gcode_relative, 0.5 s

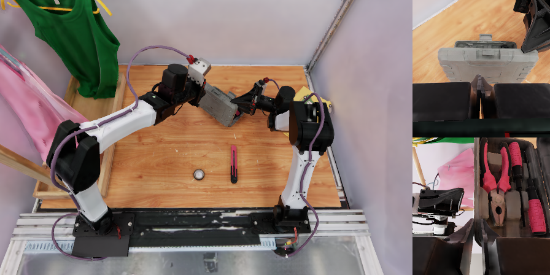R 427 -155 140, 35 94 1, -6 4 -100, 11. L 429 -37 195, 69 -61 -40, -66 -75 0, 0. Camera -101 -30 844, 47 -2 -88, -1 -100 2

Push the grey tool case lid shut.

T1 G91 G1 X-0.2 Y-0.2 Z0.3 A-0.2 B-0.4 C0.1 S0.0
T2 G91 G1 X0.2 Y-0.2 Z-1.9
